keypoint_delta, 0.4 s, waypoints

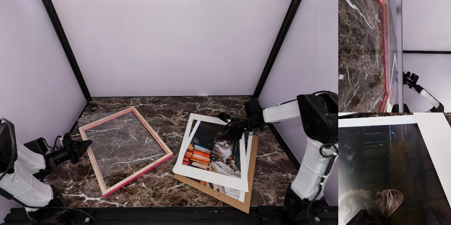R 286 649 571, -57 75 33, 50 0 86, 70. L -363 578 452, 72 14 68, 10 -99 10, 2. Camera 671, -1 66 75, 100 1 0

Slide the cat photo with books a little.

R491500515503503483499504495 L500500500499504500500495500
